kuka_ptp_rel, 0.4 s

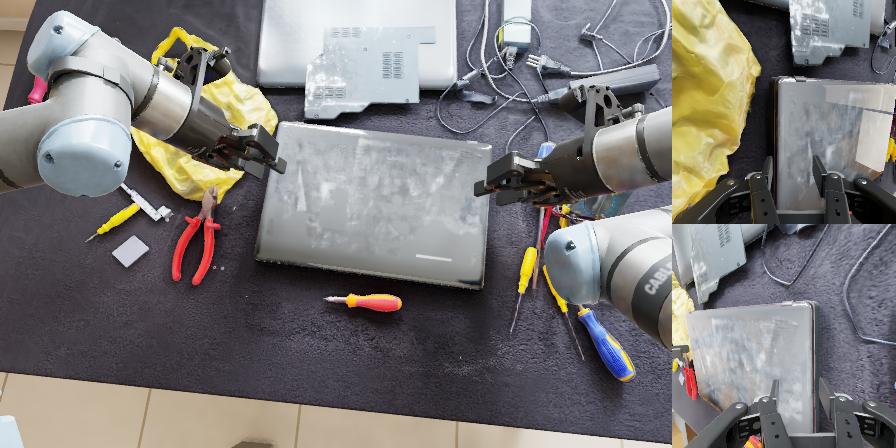R joints -73 -113 -120 -23 123 23, 525 -134 52, 3 58 -81, -4 -81 -58, 46. L joints -71 -111 -113 -61 58 26, 540 197 52, -3 -57 -82, -4 -82 58, 46. Camera 257 38 702, 30 7 -95, 10 -99 -4

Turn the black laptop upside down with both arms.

R: PTP_REL {A1 0.17, A2 -0.77, A3 -0.16, A4 1.05, A5 -0.05, A6 0.21}
R: GRIP(45.7)
L: PTP_REL {A1 -0.22, A2 -0.60, A3 -0.31, A4 1.05, A5 -0.06, A6 -0.25}
L: GRIP(45.6)
